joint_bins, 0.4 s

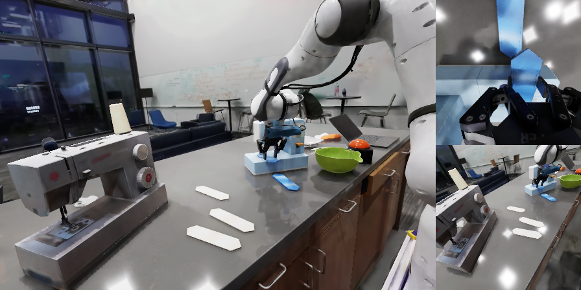R joints -15 22 -13 -112 8 145 -2, 596 -309 91, 18 -10 -98, 52 86 1, 49. Camera 31 491 414, 74 -63 -25, -66 -75 -7

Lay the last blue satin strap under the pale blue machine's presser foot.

127 135 129 137 129 125 127 27
